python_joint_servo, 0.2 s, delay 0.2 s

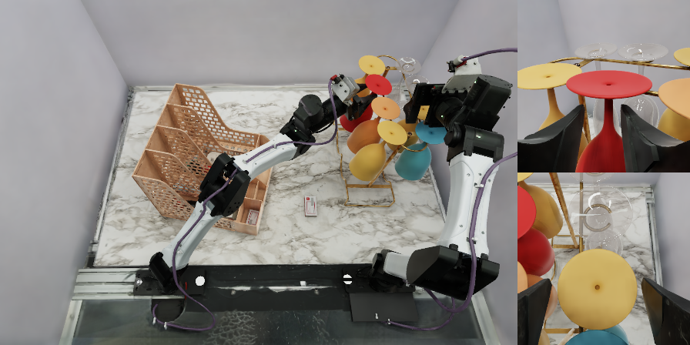R joints -20 72 83 -35 -17 -10, 365 -387 352, 92 -1 -40, 0 -100 2, 87. L joints -49 143 125 39 14 -1, 443 -262 322, 41 -84 35, -88 -46 -8, 36. Camera -167 46 973, 48 0 -88, -1 -100 0
right.servo_j([-0.346, 1.259, 1.451, -0.611, -0.298, -0.171])
right.gripper.move(0.087)
left.servo_j([-0.852, 2.490, 2.187, 0.682, 0.242, -0.017])
left.gripper.move(0.036)

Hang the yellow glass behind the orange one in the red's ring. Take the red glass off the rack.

left.servo_j([-0.861, 2.533, 2.267, 0.613, 0.235, -0.010])
